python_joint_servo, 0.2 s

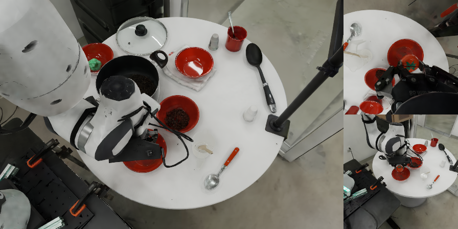R joints -24 28 2 -149 -30 177 -36, 384 -108 118, 0 -1 -100, -70 71 0, 54. Camera 248 -368 871, 34 30 -89, 64 -77 -1
arm.servo_j([-0.414, 0.487, 0.030, -2.606, -0.522, 3.091, -0.635])
arm.gripper.move(0.054)

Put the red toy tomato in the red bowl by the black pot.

arm.servo_j([-0.322, 0.728, -0.054, -2.470, -0.525, 3.207, -0.630])
arm.gripper.move(0.014)
